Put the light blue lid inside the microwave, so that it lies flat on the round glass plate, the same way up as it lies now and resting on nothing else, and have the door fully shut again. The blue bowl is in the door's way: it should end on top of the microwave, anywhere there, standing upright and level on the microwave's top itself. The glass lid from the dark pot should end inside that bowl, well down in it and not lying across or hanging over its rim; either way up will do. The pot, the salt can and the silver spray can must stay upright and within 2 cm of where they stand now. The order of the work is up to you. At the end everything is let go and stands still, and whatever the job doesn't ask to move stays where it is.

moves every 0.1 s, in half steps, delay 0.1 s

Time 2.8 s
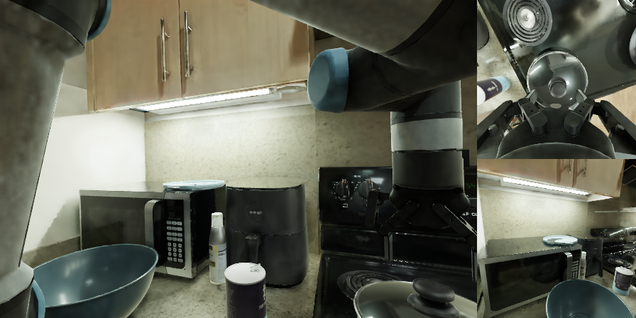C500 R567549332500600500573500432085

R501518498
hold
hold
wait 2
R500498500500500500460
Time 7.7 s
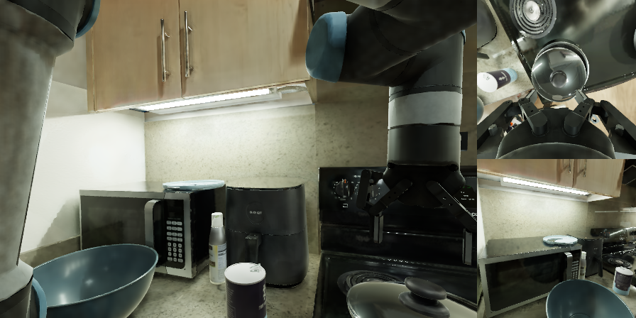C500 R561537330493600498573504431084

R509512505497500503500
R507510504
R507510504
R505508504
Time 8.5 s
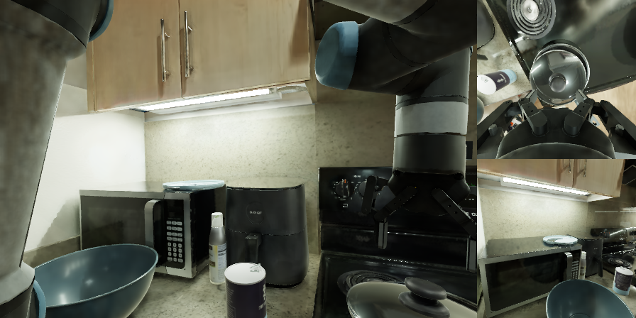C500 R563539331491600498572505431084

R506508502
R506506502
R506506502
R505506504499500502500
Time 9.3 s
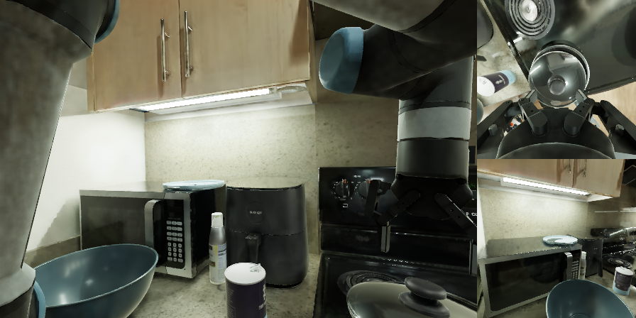C500 R564541332490599497572505431084

R503506503
R503504503
hold
hold
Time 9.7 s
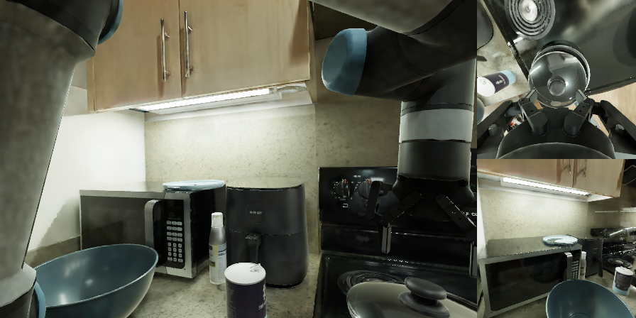C500 R565541332489599498572506431084

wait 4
R500502500
R500504500
R498506499
R498506499
R497508500
R498506499
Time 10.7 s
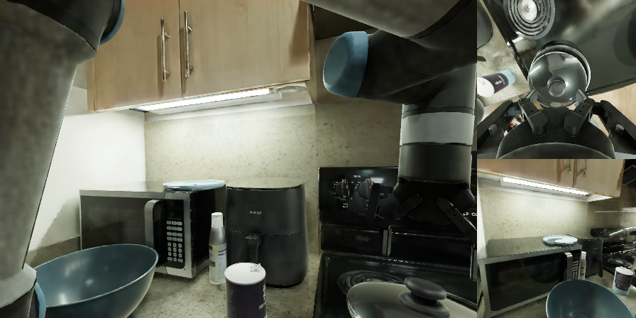C500 R565542332489599498572506431084

R498508499
R498508499498500499500
R498508499
R498508499
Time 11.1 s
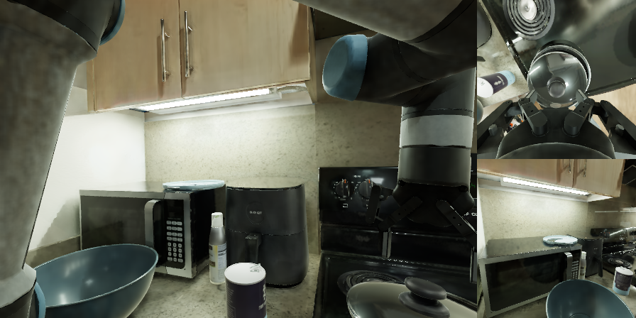C500 R565543332489599497572506431084

R498506499
R497508500
R497508500
R497508500
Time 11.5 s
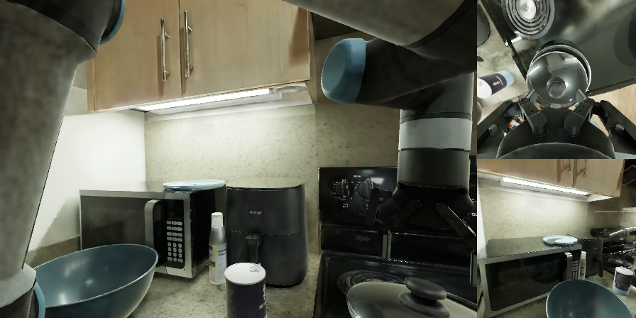C500 R565544332490599497572505431084

R498508499
R498510499
R498510499500500497500
R497510497
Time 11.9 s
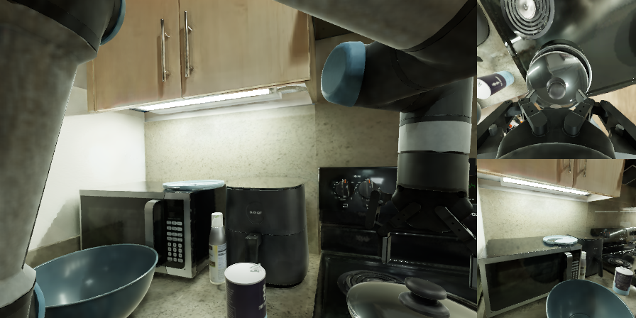C500 R565545332490599497572505431084

R497508497
R497506500
R498504499
R498506499
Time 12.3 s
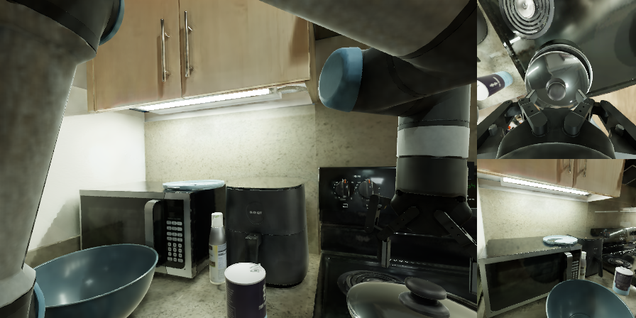C500 R564546332491600497572505431084

R497506497
R497508497
R497508497
R498506499
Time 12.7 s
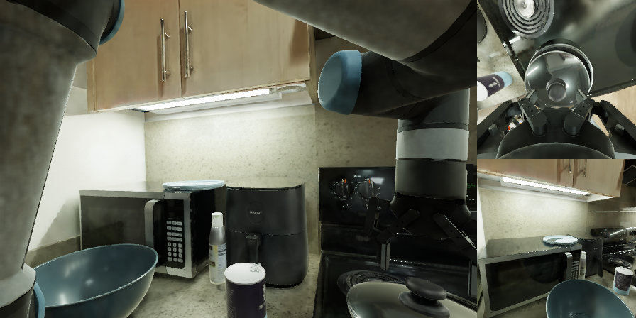C500 R564547332491600497572505431084

R498506499
R498508499
R498510499
R498510499
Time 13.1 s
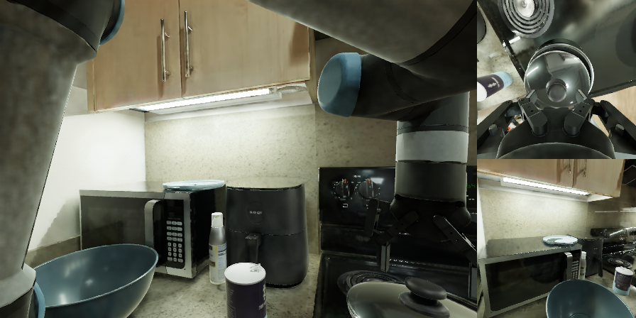C500 R564548332491600497572504431084

R498508499
R497508497
R497508497498500499500
R497510497
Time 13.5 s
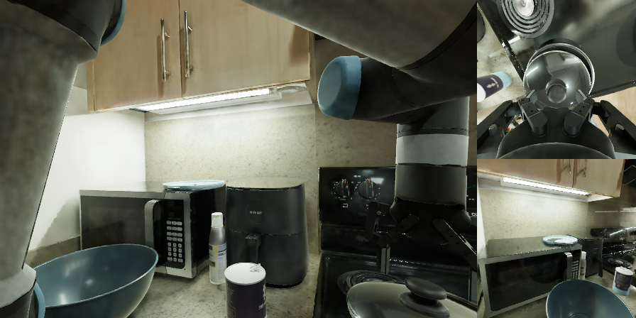C500 R564549332491600497572504431084

R498508499
R497506500
R497506500
R497508500
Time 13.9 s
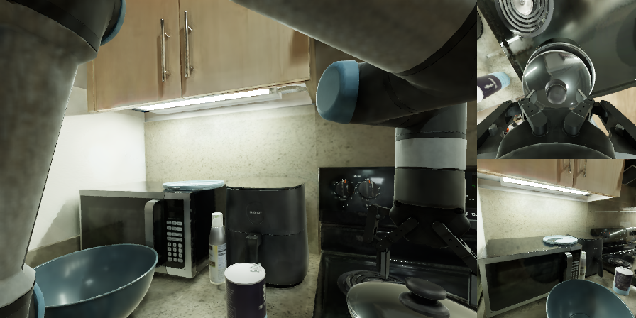C500 R564550332492600496572504431084

R498508499
R498508499
R498508499501500498500
R496508499
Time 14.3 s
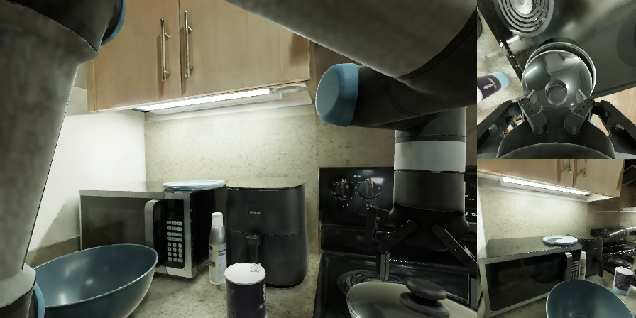C500 R564551332492600496572503431084

R496508499
R498504499
hold
hold
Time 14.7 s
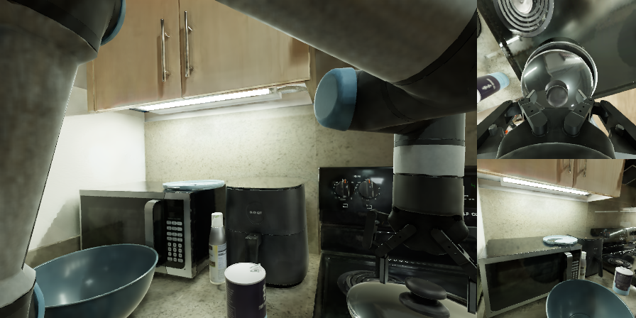C500 R564552332492600497572504431084

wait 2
R498500499500500500460
R498500499500500500460
R498500499500500500460
R500500500500500500460
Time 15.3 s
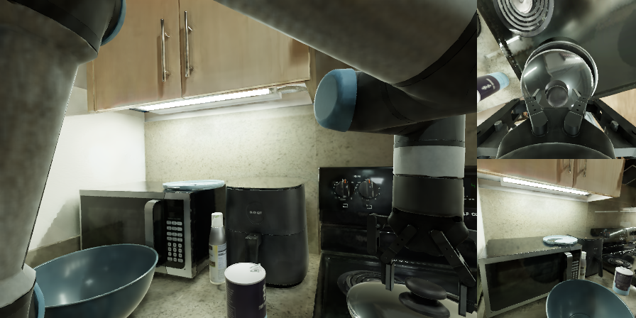C500 R564552332492600497572504431052

R500498500500500500460
R500498500500500500460
R500500500500500500464
R500500500500500500464
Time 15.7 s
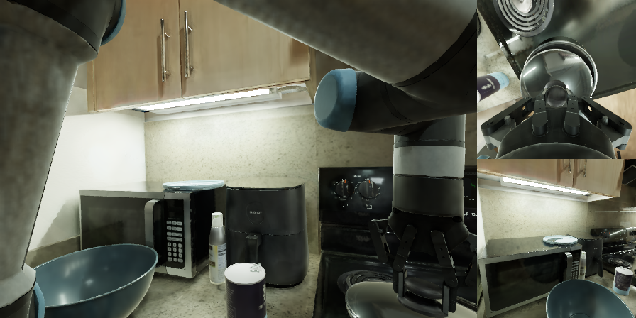C500 R564552332492600497572504431036

R500500500500500500464
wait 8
R500482500
R500466500
R500452500
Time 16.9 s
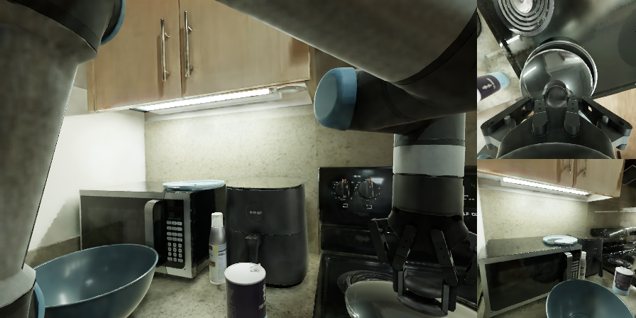C500 R563550332492600497572504431036

R500452500
R490448494501500496490
R479444490502500494490
R459436483502500491490
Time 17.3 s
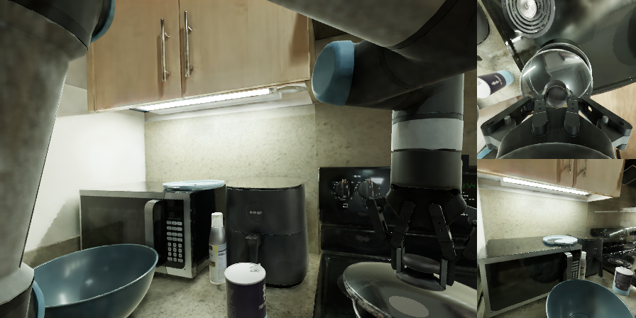C500 R562541331493600497572503431036

R449434479502500491490
R440434477504500490490
R442434476505500491490
R462458486502500494490
